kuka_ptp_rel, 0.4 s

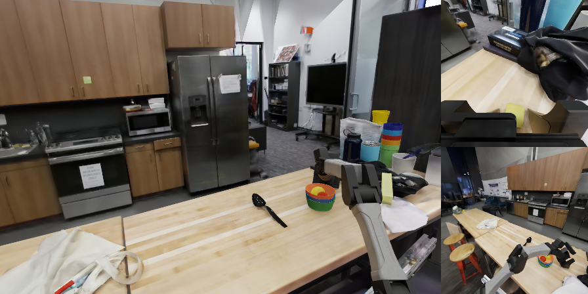R joints -29 140 126 -25 25 17, 520 -359 13, 41 -71 -58, -86 -52 2, 65. Camera -213 547 572, 87 -41 -29, -44 -90 -6

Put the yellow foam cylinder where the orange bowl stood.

PTP_REL {A1 0.05, A2 0.25, A3 0.66, A4 -0.58, A5 0.08, A6 -0.04}
GRIP(9.3)
